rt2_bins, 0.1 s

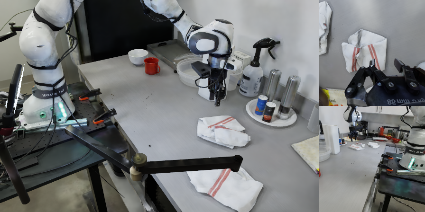R 597 -321 115, -6 -10 -99, 35 93 -11, 60. Camera -96 -997 740, 43 70 -57, 86 -52 0

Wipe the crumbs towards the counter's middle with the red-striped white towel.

0 128 128 128 128 128 128 83
